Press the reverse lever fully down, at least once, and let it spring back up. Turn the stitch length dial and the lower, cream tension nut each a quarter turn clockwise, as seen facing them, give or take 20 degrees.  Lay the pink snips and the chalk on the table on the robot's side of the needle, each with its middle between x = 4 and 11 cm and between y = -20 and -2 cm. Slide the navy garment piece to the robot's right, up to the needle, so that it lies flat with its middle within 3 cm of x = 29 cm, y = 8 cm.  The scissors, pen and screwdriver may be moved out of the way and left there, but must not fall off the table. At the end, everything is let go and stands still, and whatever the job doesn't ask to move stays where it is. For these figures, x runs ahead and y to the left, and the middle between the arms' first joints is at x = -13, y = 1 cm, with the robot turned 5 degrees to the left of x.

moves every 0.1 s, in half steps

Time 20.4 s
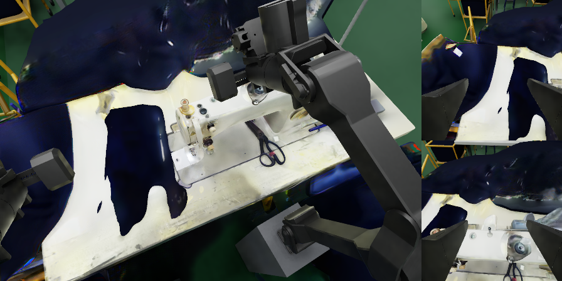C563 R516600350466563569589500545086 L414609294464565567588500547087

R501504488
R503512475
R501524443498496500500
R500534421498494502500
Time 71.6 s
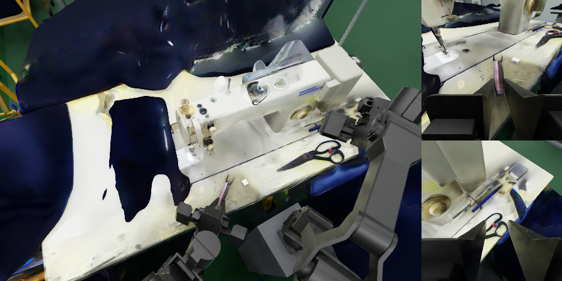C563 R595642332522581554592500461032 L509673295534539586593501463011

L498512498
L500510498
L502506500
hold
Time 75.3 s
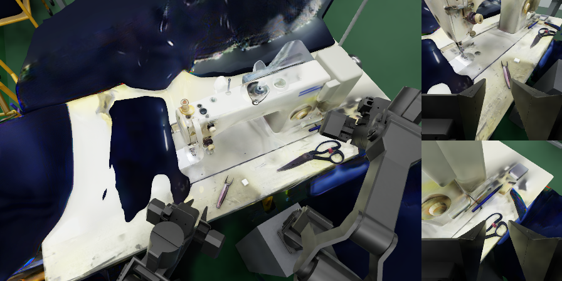C563 R595642332522581554592500462032 L495656288539553576589500454035

done
